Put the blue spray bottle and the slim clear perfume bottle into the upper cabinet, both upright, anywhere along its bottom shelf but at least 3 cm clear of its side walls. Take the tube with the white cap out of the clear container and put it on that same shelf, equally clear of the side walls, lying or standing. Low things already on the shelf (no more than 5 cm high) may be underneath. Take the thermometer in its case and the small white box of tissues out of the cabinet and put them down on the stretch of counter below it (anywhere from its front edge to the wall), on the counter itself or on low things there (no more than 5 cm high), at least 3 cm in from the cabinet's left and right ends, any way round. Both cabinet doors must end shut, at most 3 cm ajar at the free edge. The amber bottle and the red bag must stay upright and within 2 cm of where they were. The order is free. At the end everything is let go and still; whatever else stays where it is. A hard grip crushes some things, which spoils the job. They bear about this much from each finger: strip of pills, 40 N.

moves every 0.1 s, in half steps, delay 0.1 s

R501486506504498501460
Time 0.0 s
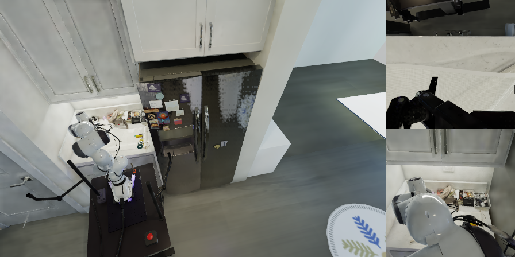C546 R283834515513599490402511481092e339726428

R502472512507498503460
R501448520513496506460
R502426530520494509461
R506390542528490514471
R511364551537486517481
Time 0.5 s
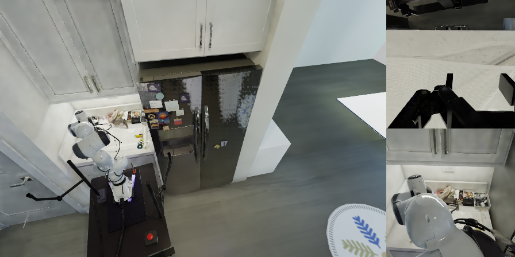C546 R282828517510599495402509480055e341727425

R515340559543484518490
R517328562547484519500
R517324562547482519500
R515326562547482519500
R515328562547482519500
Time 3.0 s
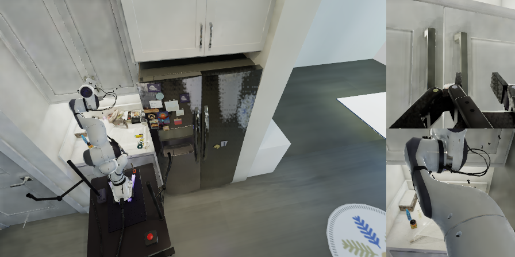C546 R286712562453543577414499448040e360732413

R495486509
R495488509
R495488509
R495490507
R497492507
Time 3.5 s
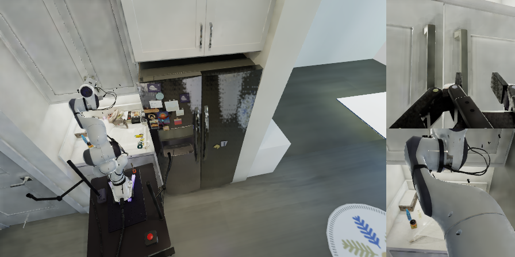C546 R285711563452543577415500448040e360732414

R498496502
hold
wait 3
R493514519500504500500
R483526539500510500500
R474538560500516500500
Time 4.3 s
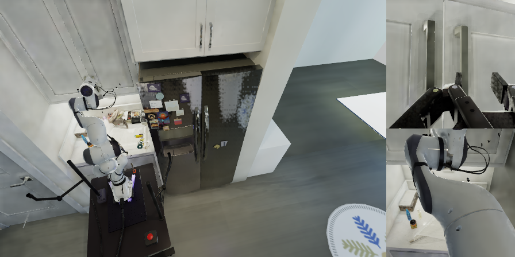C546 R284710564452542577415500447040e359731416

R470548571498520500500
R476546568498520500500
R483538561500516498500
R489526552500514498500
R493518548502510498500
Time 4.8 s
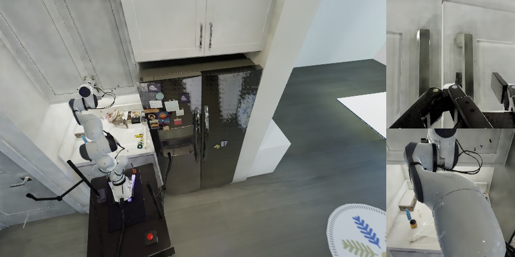C546 R278718575456543579412499452040e352728422

R499508533502510500500
R503502522502508500500
R506498511500508500500
R509496505500508498500
R508498503500506498500
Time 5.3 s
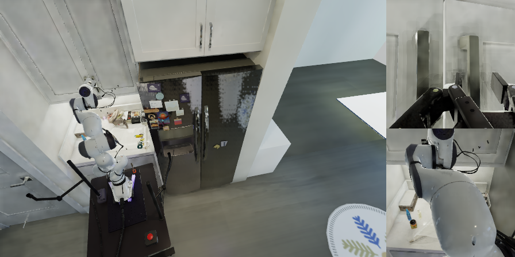C546 R276720579457542580412499453040e350727425

R508500503500506498500
R507502503
R504502501
hold
hold
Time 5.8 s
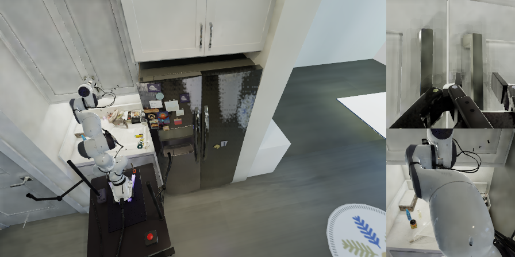C546 R278719580459542581411500455040e349727425

hold
hold
R500502500498500500460
R500502500500500500460
R500500500500500500463
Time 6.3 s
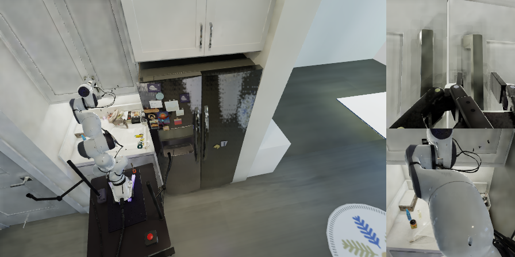C546 R278719580460542581410500456032e349727425

R500500500500500500473
R500500500500500500482
R498500498500500500485
R498500498500500500485
R498500498500500500485
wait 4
R499500476500504500490
R502500455500506500490
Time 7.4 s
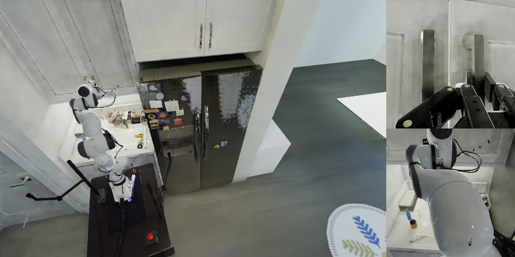C546 R278719580460542582410500456015e349728424

R502500429500510500490
R502500405500512502490
R498500373500516502490
R494500349500520502490
R484500335503520504490
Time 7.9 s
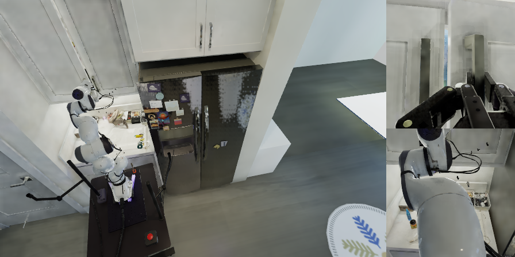C546 R279719570469544584406500465015e347730415

R475500328505520503490
R463500330505520503490
R456500335507520503490
R445500344507520503490
R438500353507520503490
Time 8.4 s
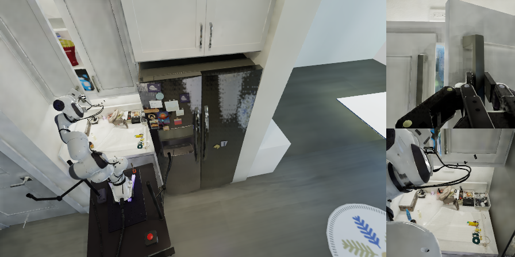C546 R275719542483545588402501481016e343740393

R432500364507520503490
R427500373505520503490
R420500382503522504490
R417500391501522504490
R413500400501522504490
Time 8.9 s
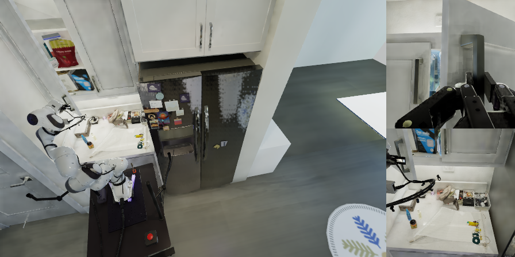C546 R262719516497542591400501496016e335750380

R409500404499522504490
R411500416499520504490
R412500426497520505490
R416500435495518505490
R417500441495516505490
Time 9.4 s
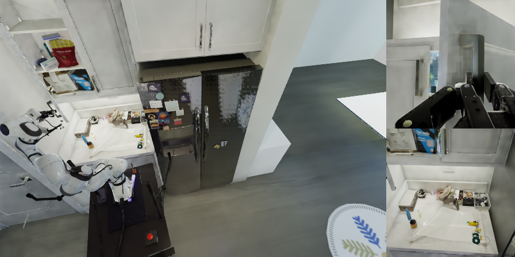C546 R246719500511539591401502511016e323754379

R422500449493512505490
R422500453493510505490
R429500460491506505490
R434500463491504507490
R443500468491502507490
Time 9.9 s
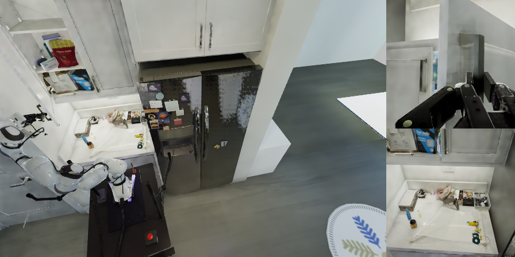C546 R234719492521538590403502523016e310755383

R447500471491500507490
R458500478493498505490
R469500482493496505490
R478500487493494505490
R482500488493494505490
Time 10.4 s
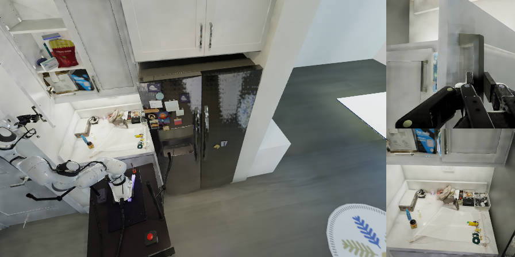C546 R228719489525539589404501527015e304755386

R484500490493492505490
R484500490493492505490
R489500492493494505490
R493500493494496503490
R499500496
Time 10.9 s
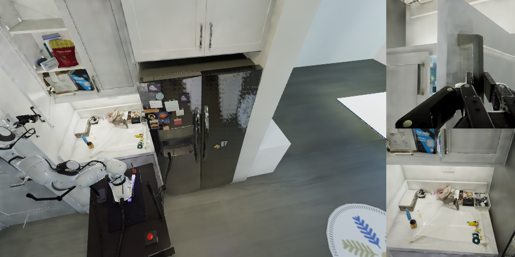C546 R226720488522542588403499524015e304755387

R502498498
R504498497
R506498497
R506498497
R506498497
R506498497
R506498497
R506498497
R506498497
R506498497502500498517
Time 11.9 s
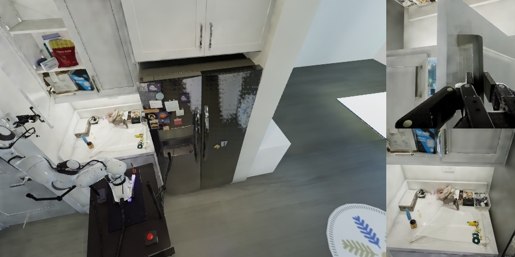C546 R226720488521543588403499523015e304754388

R504498497502500500517
R504498497502500500517
R500498502504500499509
R501500508
R501502510
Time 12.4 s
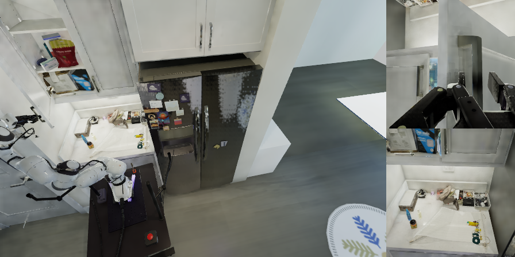C546 R226719486521543588403500524033e304754387

R502502512
R501500510
R499498508
R497498507
R497498505
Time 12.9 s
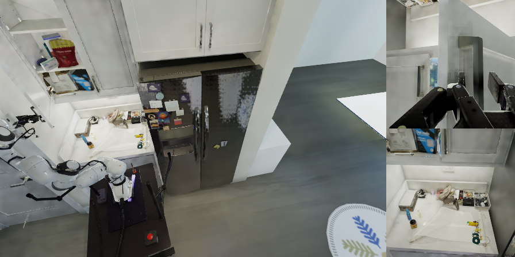C546 R226720487522543588403500524033e304755387

R497486480
R495476454
R520460426494490501500
R545450405484482500500
R583454419472468502500
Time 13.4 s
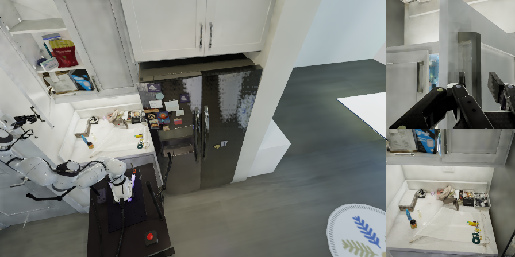C546 R227716483520541589402500522033e306755386

R607466442462458504500
R617484487452444501500
R615500524447436498500
R589504568447428494500
R565506598450424491500
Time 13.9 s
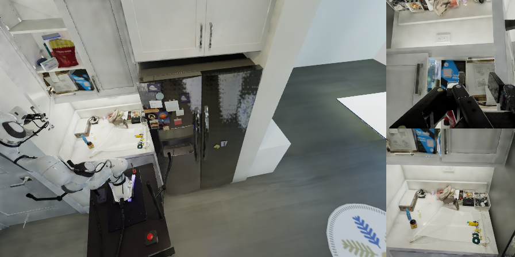C546 R251705476498556583400502496033e330748383

R532504625456426490500
R511500642462428487500
R489504647467430485500
R475506647473430482500
R460510641479430481529
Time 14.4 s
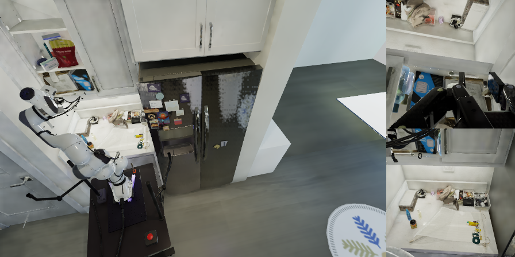C546 R265703501472573562411504455033e347736400

R451514638483432478529
R439528634491432477526
R431538633496434474517
R418554631502434471508
R410564630508434471500
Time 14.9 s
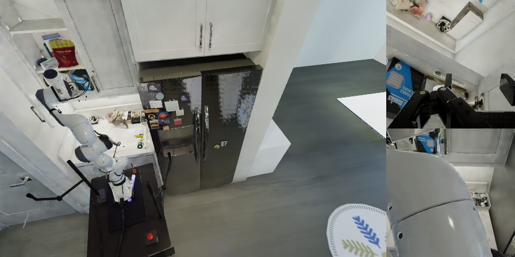C546 R262707529464581546436514425062e345728422

R404572629512432470500
R402576630514432470500
R404578631513434468500
R404580633513434468500
R404578631514436470500
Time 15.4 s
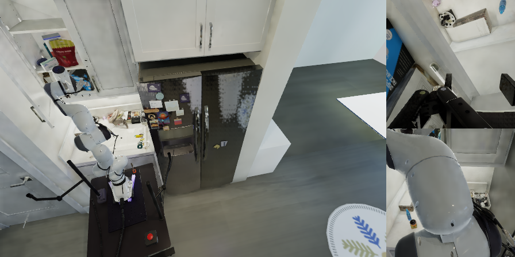C546 R252720554464584540475533409062e336726441

R406576629516440471500
R415564607513448476500
R424552588509458480500
R436536562506470485500
R448524542504478489500
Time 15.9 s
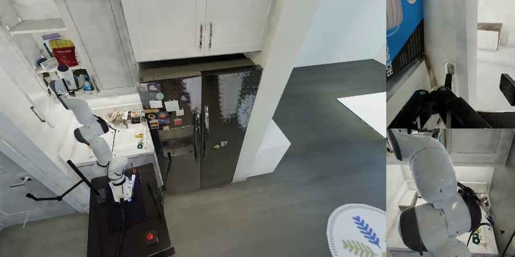C546 R242732575465586537510543410062e326729459

R458518520501486492500
R466514505499492494500
R471514496497494496500
R473516494495496497500
R473518492495496497500
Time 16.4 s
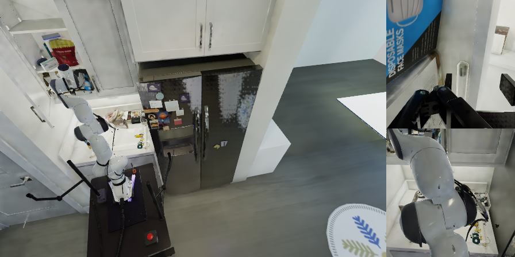C546 R239733580465586538517546413062e323732465

R473518492493498497500
R475518494493498497500
R481512497
R488506502
R496500501
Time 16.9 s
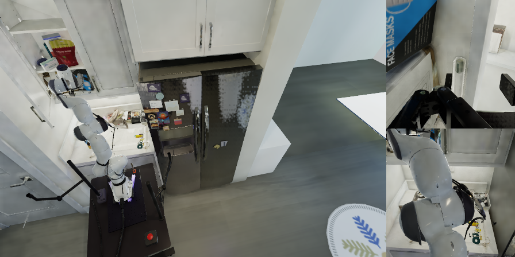C546 R236735579466587535520543412062e321733466

hold
R502496498
R502498498
hold
hold
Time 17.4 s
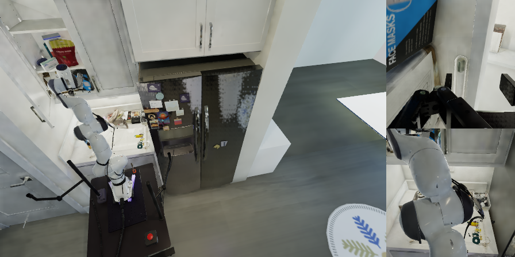C546 R236735579466587535519543412062e321733467

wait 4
R497522508
R490544518
R487554524
R484558529
R484548527
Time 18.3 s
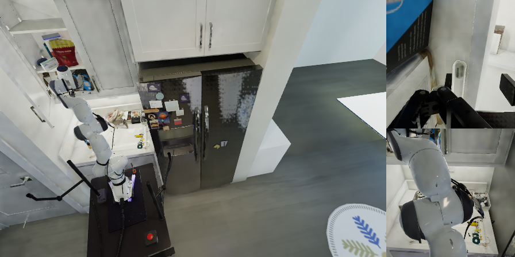C546 R234740580467588534519542411062e320733468

R487540522
R488532518
R488528516
R493514509
R498502502
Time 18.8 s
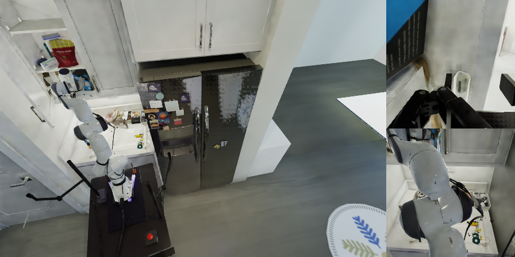C546 R232748583467588534519541411062e320734469

R502492498504498501492
R505486493504498501492
R506484489504498501483
R508486485502498502489
R510488482502500500481
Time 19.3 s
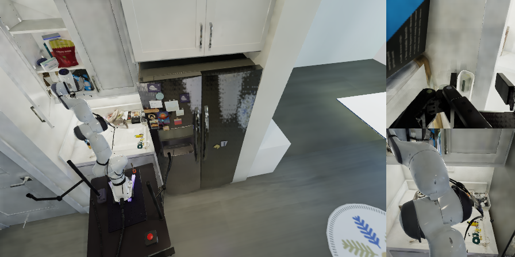C546 R231747583466587535519542411047e320734468

R510488482502500500490
R510492484502500500460
R509494491502500502467
R509500495500500500469
R506500501502500502478
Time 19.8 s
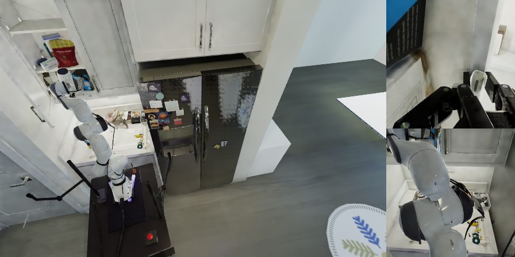C546 R232745581467588535519542411022e321733467

R506502501502500502479
R506502501502500502479
R506502501
R506502501
R506500501
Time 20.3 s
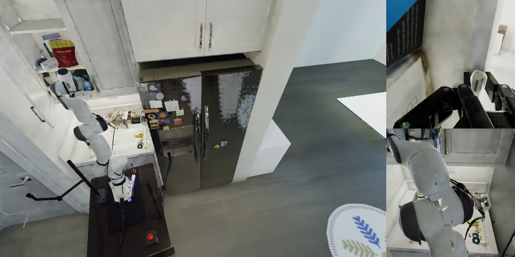C546 R232745581466587535519543412021e321733466

R506500501
R504500501
hold
hold
hold
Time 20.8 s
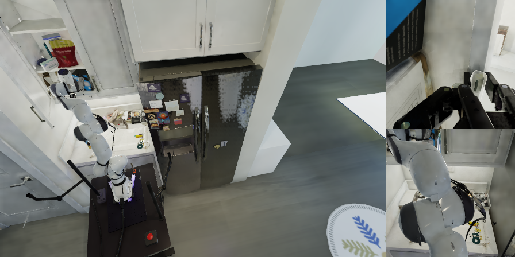C546 R233745581466587536518543412021e322732465

hold
R508488487
R516474471
R526464456
R533460439
R542476427
R549494420
R562522414
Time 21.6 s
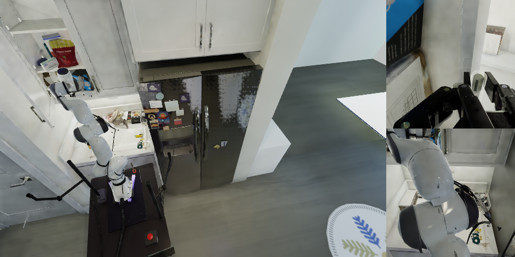C546 R238739575466586537518545413021e326730459

R572542409
R576568412496504503490
R578588414495508507490
R567620434492514511490
R558644453490520516490
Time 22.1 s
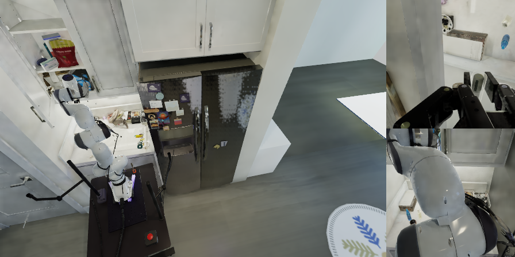C546 R250749563467588535517542411021e336726443

R543662476489524520490
R529670494487530522490
R521668503485532522490
R515664508483534525490
R512658512483534523490
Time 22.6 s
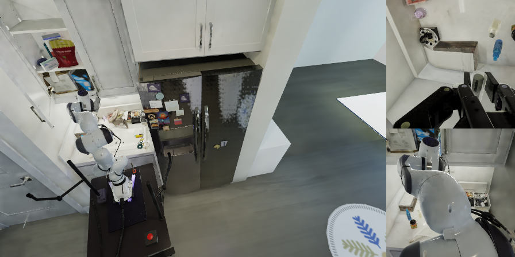C546 R259781561462586533499535406021e342726434

R511654519483534523490
R503654534482536517490
R496654545482536513490
R487652561481538507490
R478650574478538503490
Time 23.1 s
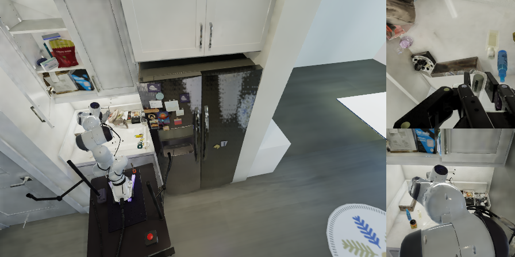C546 R264813565460586532475523406021e339726441

R471646589478540499490
R464642602475542496490
R461638619474542490490
R459638631474542486490
R459634631476540485490
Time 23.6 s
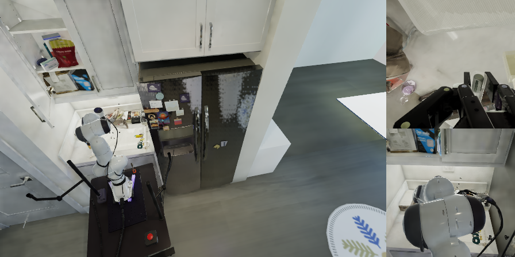C546 R265842576470591527452511413021e327731462

R457632623478536485490
R458616601482526488490
R457602581486518490490
R460580558491510493490
R464562544495506495490
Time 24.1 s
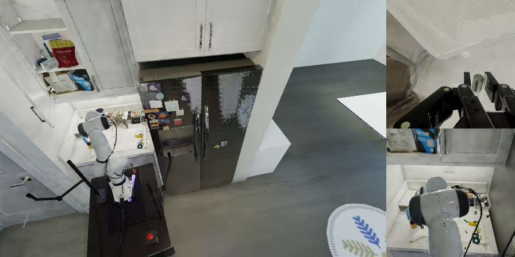C546 R264865592481596521437505422021e316743484

R468542531
R471530522
R473522520
R472520518
R472522518
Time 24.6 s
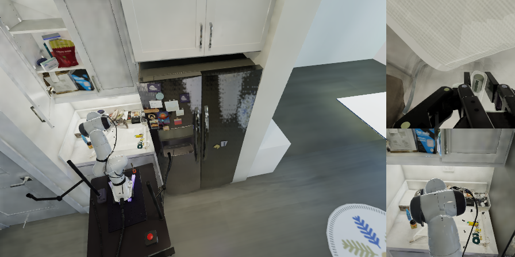C546 R263873594483597519436504423021e312749489

R472524518
R472518518
R472512518
R470504516
R470500516
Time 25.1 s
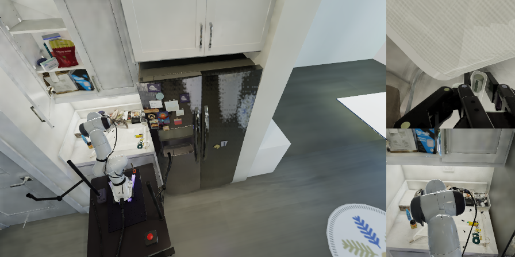C546 R263877595483597519436504423021e312751491

R474500514
R481502507
R490504503
hold
hold
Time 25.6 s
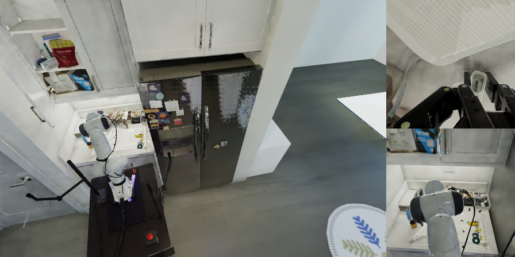C546 R259877597483596521436505424021e310753492

R503498495
R503496495
R503496495
R503496495
R504496497
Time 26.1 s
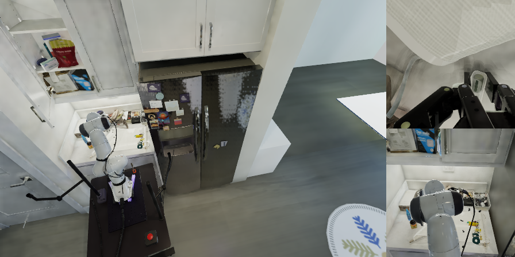C546 R259877597483597520436505424021e310753492

R504496497
R504496497
R504496497
R504496497500500500515
R504496497500500500515
R504496497500500500515
R504498497500500500508
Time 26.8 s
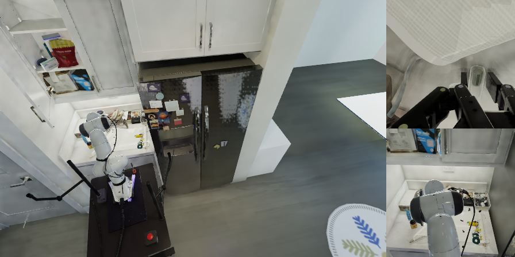C546 R259877597483597520436505424032e310753492

R503500495
R503502495
R501502496
R501502496
hold
hold
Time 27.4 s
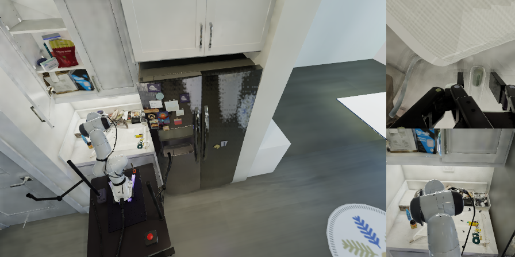C546 R260877597483597520436505424036e310753492

hold
R500472498
R499446496
R506408471507492505500
R510382446511486508500
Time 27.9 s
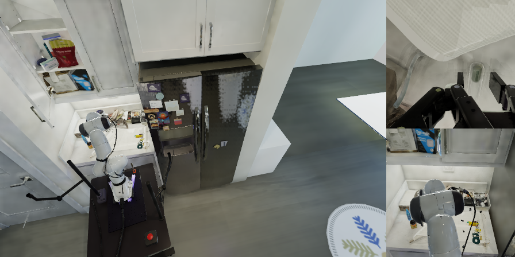C546 R259873597483596521436505423036e312750489

R518378413518476514500
R521382394523468519500
R521404392521468521500
R522424402519470519500
R518442418515472518540
